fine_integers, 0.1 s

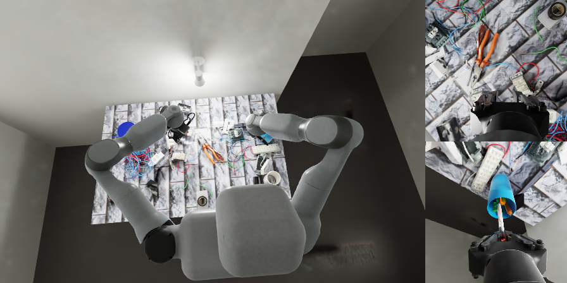R 528 -318 249, 34 -51 -79, 81 58 -3, 11. L 489 185 166, -6 -7 -100, -77 64 1, 38. Camera 53 41 1354, 33 -1 -94, -7 -100 -1
52771,-31760,24889,11504,22661,-4246,1064,48931,18507,16554,12959,-27667,504,3822

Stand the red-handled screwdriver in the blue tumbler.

52265,-31765,20605,11459,22763,-4373,0,48934,18500,16557,12956,-27659,520,3858
